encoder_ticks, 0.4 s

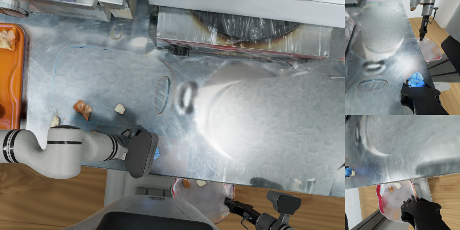R joints -51 107 -84 -113 -115 -90 157, 10 -232 -62, 9 49 -87, -15 -86 -49, 4. L joints -40 -85 136 123 114 71 -163, 165 44 28, -7 -40 -91, -99 17 0, 37. Camera 278 15 808, -2 -4 -100, 12 -99 4
1467,3269,1094,763,735,1029,3830,4,1589,1078,3592,3452,3343,2859,196,37

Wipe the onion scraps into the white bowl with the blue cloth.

1467,3269,1094,763,735,1029,3830,0,1589,927,3635,3528,3566,2986,-129,0
